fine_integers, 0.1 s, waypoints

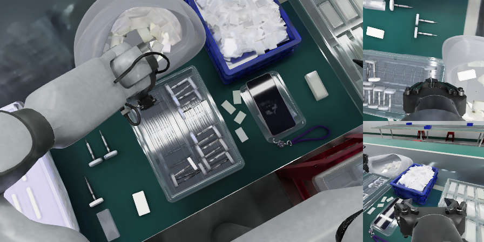R 300 -449 216, 75 34 -57, 41 -91 0, 89. L 454 63 90, 0 -1 -100, 99 12 -1, 4. Camera 170 102 1144, 18 -9 -98, -46 -89 0
30015,-44875,21603,-25675,-5439,-13373,8940,45432,6316,8999,20841,23476,-139,435

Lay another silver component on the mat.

30015,-44875,21603,-25675,-5439,-13373,8940,45010,7666,9499,19060,24985,41,0
